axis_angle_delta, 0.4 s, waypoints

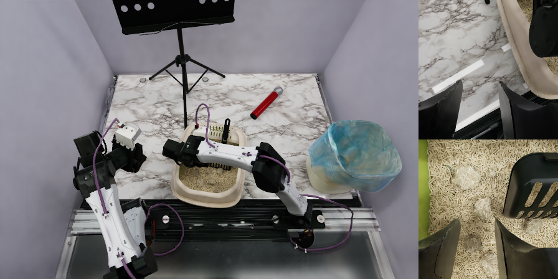R 237 81 73, 58 -16 -80, -20 -98 6, 46. L 179 288 235, 72 -39 -57, -47 -88 0, 47. Camera -161 42 950, 48 0 -88, 0 -100 0

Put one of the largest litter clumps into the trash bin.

right position: -0.1 -0.8 -3.5; rotation: -0.58 0.76 0.29 1.6; gripper: 4.5
left rotation: -0.53 0.84 -0.14 0.1; gripper: 4.8
